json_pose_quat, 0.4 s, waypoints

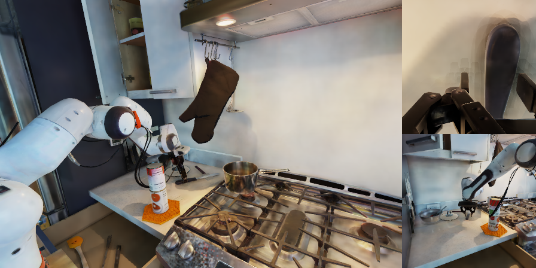R 750 190 25, 15 -13 -98, 56 83 -2, 53. Camera 0 -563 563, 76 61 -25, 61 -79 -8
{"arm": {"position": [0.750, 0.190, 0.025], "rotation": [0.091, 0.289, 0.952, -0.039], "gripper": 0.053}}

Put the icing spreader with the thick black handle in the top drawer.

{"arm": {"position": [0.764, 0.192, 0.015], "rotation": [0.100, 0.290, 0.952, -0.028], "gripper": 0.049}}
